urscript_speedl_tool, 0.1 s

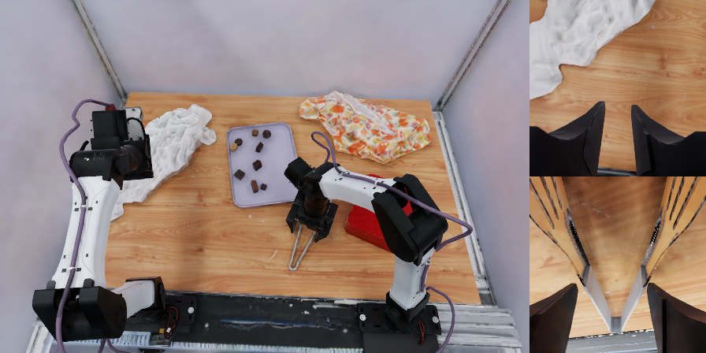R 108 953 388, -1 100 1, 92 1 -40, 66. L -303 736 467, -5 77 64, 100 0 8, 23. Camera 976, -1 86 52, 100 1 0

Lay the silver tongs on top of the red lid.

speedl(in_tool([0.000, 0.000, 0.000, 0.03, 0.00, 0.00]), a=5) # right
rq_move(56) # right
speedl(in_tool([0.000, 0.000, 0.000, 0.00, 0.00, 0.00]), a=5) # left
rq_move(188) # left
